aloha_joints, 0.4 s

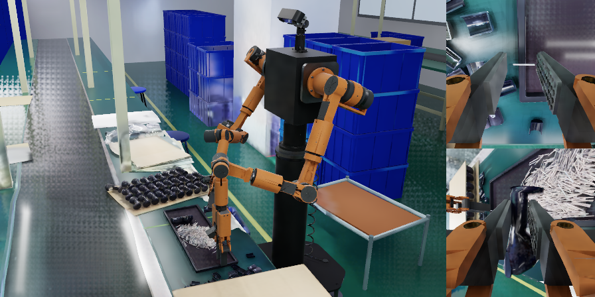R joints 129 -102 -131 -72 29 58 56, 456 191 110, 42 66 -63, -2 -69 -73, 16. L joints -113 -79 108 -91 -18 110 -19, 498 435 37, -1 -1 -100, 1 -100 1, 30. Camera 940 1679 915, -32 -88 -34, -94 34 0
[-1.978, -1.377, 1.877, -1.581, -0.318, 1.918, -0.323, 0.41, 2.253, -1.778, -2.290, -1.257, 0.505, 1.017, 0.979, 0.22]

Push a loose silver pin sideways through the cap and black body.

[-1.999, -1.234, 2.055, -1.601, -0.495, 1.840, 0.291, 0.18, 2.259, -1.781, -2.290, -1.256, 0.510, 1.020, 0.976, 0.00]
